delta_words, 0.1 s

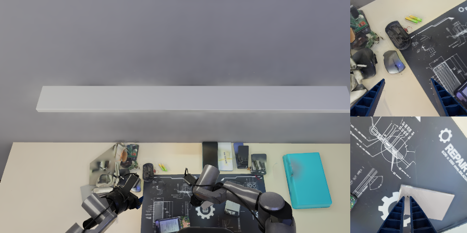R 102 1338 291, -1 100 -1, 72 2 70, 8. L -205 1248 302, 28 84 46, 85 0 -52, 74. Camera 1362, -2 87 49, 100 2 0

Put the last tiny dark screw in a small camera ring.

R down 3 away 1 tipaway 0 close 1 L right 0 tipaway 0 open 1
